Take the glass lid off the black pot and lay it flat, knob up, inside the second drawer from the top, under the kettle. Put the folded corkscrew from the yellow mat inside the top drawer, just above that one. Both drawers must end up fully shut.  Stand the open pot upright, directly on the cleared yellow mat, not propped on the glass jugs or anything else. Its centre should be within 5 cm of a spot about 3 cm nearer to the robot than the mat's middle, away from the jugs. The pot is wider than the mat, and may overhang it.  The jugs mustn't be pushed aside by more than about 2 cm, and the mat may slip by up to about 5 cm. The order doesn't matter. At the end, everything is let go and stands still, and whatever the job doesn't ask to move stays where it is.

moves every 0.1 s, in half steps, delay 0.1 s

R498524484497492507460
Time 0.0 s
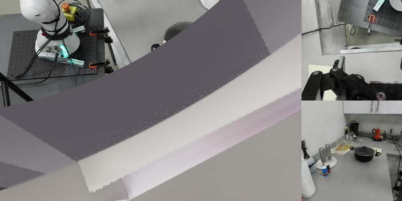C567 R452655427487596475466519592087e343599435

R496550466495484513460
R496570449492476520460
R502560457494480516460
R503562456494478516469
R505564452495474518478
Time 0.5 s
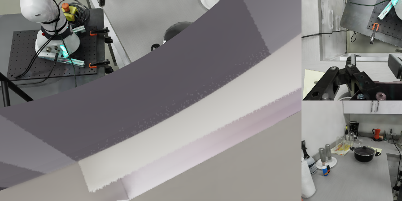C567 R450665421480593470457519588046e345598435

R505572445494470519488
R506556459496476515500
R504558458495476518500
R505562455495474518500
R504572446495470521500
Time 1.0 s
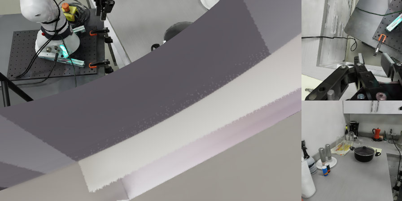C567 R450676413474590464443516581034e350595434

R503580442495468523500
R504582441493468525500
R504582441493468525500
R504582441496470525500
R505580438497470527500
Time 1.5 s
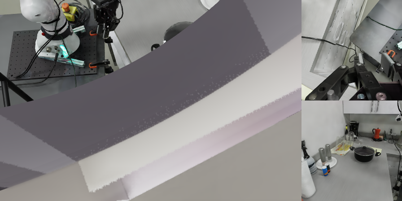C567 R449691402469583455428510569034e359592433

R504580436497470527500
R505556452498478518500
R505558452498478518500
R506562447498476521500
R505572438497474524500
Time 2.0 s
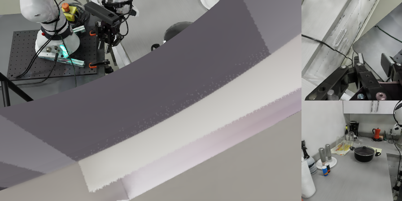C567 R449703394465578447418502557034e371588433

R504558450499480520500
R506562449499480520500
R508564445501478522500
R509572437500474524500
R507556448501480519500
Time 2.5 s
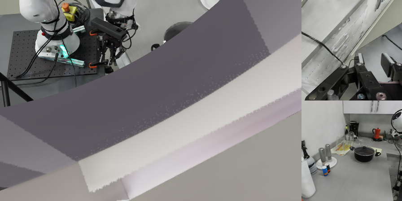C567 R449715385464572441411492545034e385586433

R512558445502480520500
R518560438502478523500
R519568430504476527500
R516556442503482522500
R517560441505482524500
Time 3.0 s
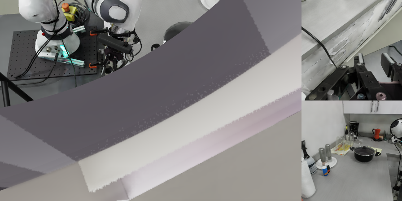C567 R449726376462568437408480534034e402587432

R521564436504480527500
R522568431504476527500
R520578427504474529500
R518584426505474531500
R517578434505476531500
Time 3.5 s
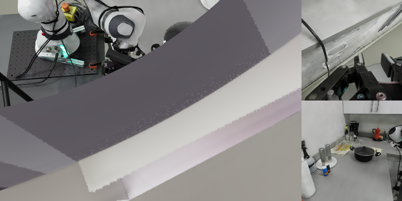C567 R450737367460563433409465522034e420593430

R517582434505474531500
R517584434504470534500
R514576441504474529500
R513580442502472530500
R514584441503470532500
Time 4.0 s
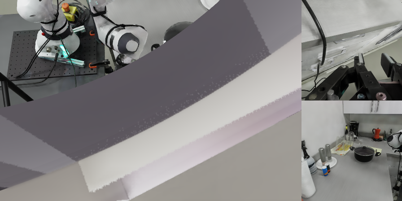C567 R451750357460556427415448507034e438605428

R513572449502474528500
R512578448504474529500
R511584446503470532500
R511570453504474527500
R507578454504474529500
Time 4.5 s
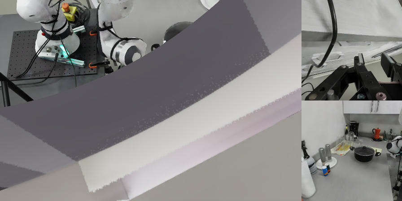C567 R452762350464548420425434494034e451618427

R506582449503470532500
R507566458501476526500
R499572454502474530500
R498572452503474532500
R499558457502476528500
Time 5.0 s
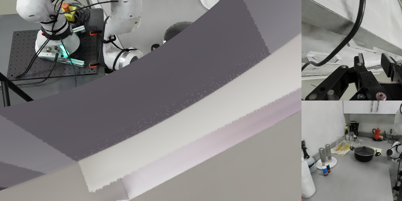C567 R451774344469543415440422483034e460632425

R496554459501478526500
R495546462501480526500
R495540465500482524500
R494534467501484522500
R494528470501488519500
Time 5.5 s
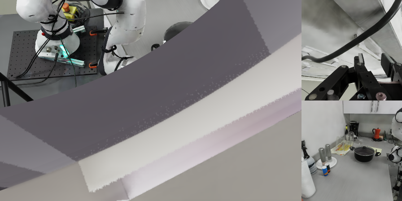C567 R448783339473539412454415476034e464643425

R494520475500490517500
R495516476499490516500
R495514476500490514500
R494514477500490514500
R494512477499492513500
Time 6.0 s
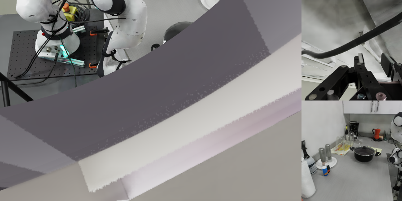C567 R446786337475537411462411474034e466648424

R496508481500494510500
R501506484500496507500
R502502486500496507500
R505500487501496504500
R504498488
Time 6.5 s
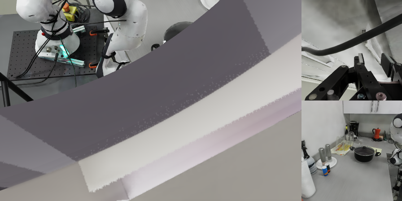C567 R445787336475536410465410473034e466650424

R504498488
R503500490
R501500494
hold
hold
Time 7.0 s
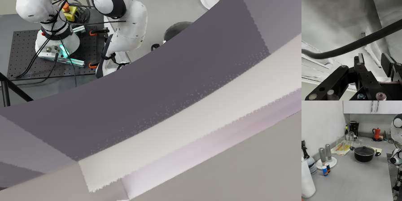C567 R446787334476536410466410473034e466651423

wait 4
R504508488
R504512475
R504514470
R503516466
R502516469
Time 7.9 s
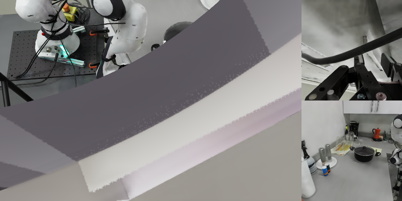C567 R447788332476536410466410473034e466652421

R502514472
R503512476
R502512479
R502512479
R502512479
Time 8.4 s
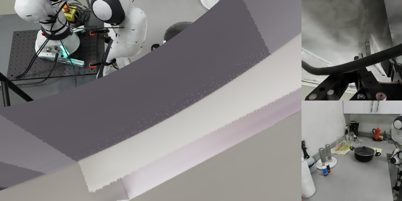C567 R447790328476535410467410474034e466654419

R502512482
R501510484
R500508490
R500506493
R501504494
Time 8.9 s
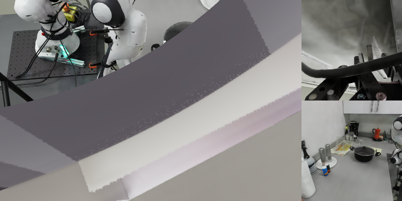C567 R447791326476535409467409474034e465656418

R501504494
R499504496
R500504497
hold
hold
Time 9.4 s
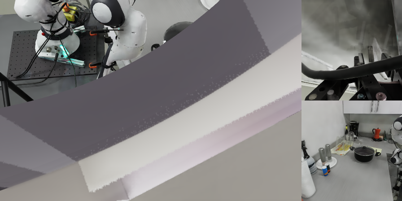C567 R447791325476536410466410473034e465656417

hold
hold
hold
R501498502498500501466
R501498502498500501466
R501498502498500501469
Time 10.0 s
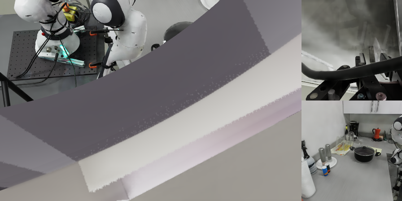C567 R447791325476536410467410473021e466656417

R501500502500502500478
R502504503500502497482
R502504503500502497482
R502504503500502497482
R502504503
R502504503
R502504503
R502504503
R502504503
R502504503
R496504515506506501490
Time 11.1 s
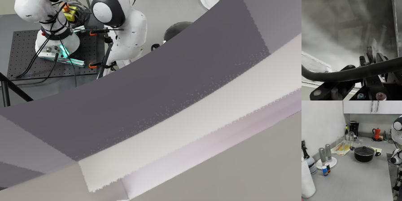C567 R447791325476535410468409473018e466656418

R490504527508510504490
R477504548517516510490
R468504569522522514490
R458504586529526516490
R455504593532526517490
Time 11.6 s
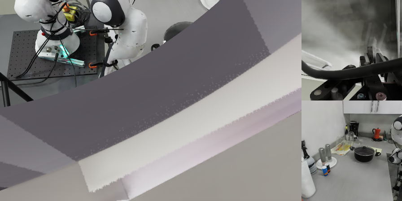C567 R446791329466537414470409472017e465654417

R458504586530520515490
R461504579528518512490
R465504571525514512490
R466504563522512511490
R472504557520510508490
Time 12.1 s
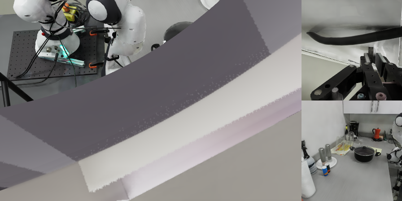C567 R441791338454543423473410466016e464649416

R473504551519510509490
R473504551517508507490
R474504550517508507490
R473504551516508508490
R473504548516508508490
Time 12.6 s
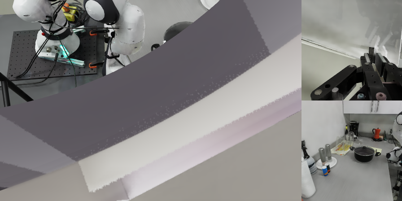C567 R440791341449546427474411463015e463647414

R475504545515506507490
R478504538513502505490
R478504535512500506490
R480504534512500506490
R480504534512500506490
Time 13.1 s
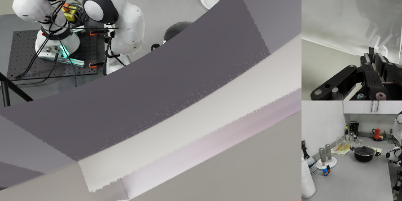C567 R439791342447546428473411462015e462647414

R480504534512500506490
R480504534512500506490
R480504534512500506490
R480504534512500506531
R480504534512500506531
R480504534512500506530
R477496523510500507521
R477488509506500508512
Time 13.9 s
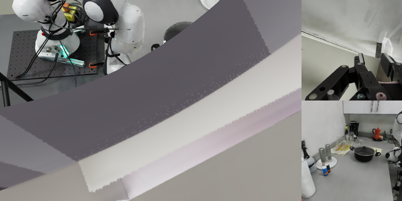C567 R439794347447549431474413458042e462646413

R482482495502500506500
R490482490
R497484490
R501490492
R501494494
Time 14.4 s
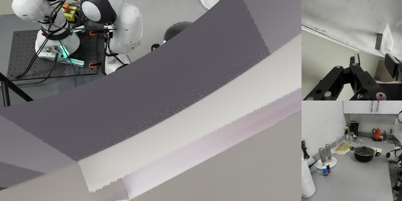C567 R437792347446550432475413457046e461645412

R501496494
R499498496
hold
R517494500497502495500
R531490502497506490500
